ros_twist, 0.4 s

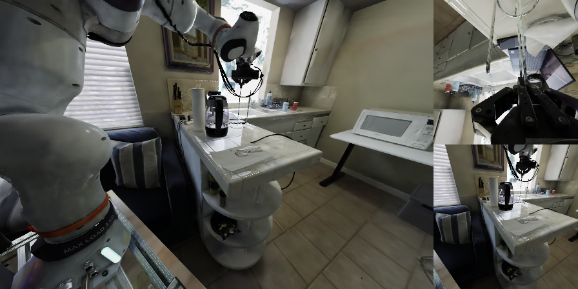R 816 -6 300, 66 32 -68, -45 89 -1, 4. Camera 26 -373 288, 75 51 -42, 57 -82 3

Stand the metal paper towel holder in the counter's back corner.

twist: {linear: {x: 0.003, y: -0.003, z: 0.010}, angular: {x: -0.01, y: 0.00, z: 0.01}}
gripper: {position: 0.001}
